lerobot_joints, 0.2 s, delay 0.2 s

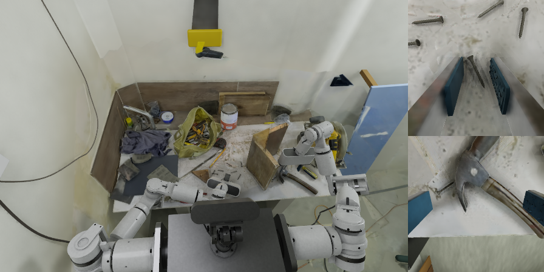R joints -50 57 79 -100 46 132 22, 403 -423 92, -2 1 -100, -2 -100 0, 94. L joints 23 114 17 -76 -38 75 -89, 387 -93 17, 49 -23 -84, -41 -91 1, 27. Camera -103 48 1203, 56 -2 -83, -7 -100 -2
{"right_j1.pos": -49.7, "right_j2.pos": 56.7, "right_j3.pos": 78.6, "right_j4.pos": -100.1, "right_j5.pos": 46.4, "right_j6.pos": 132.0, "right_j7.pos": 21.7, "right_grip.pos": 100, "left_j1.pos": 22.8, "left_j2.pos": 114.2, "left_j3.pos": 17.2, "left_j4.pos": -75.6, "left_j5.pos": -38.0, "left_j6.pos": 74.5, "left_j7.pos": -89.3, "left_grip.pos": 29}

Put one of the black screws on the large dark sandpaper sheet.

{"right_j1.pos": -49.7, "right_j2.pos": 56.7, "right_j3.pos": 78.6, "right_j4.pos": -100.1, "right_j5.pos": 46.4, "right_j6.pos": 132.0, "right_j7.pos": 21.7, "right_grip.pos": 100, "left_j1.pos": 23.1, "left_j2.pos": 114.3, "left_j3.pos": 17.4, "left_j4.pos": -75.2, "left_j5.pos": -37.8, "left_j6.pos": 74.4, "left_j7.pos": -89.4, "left_grip.pos": 28}
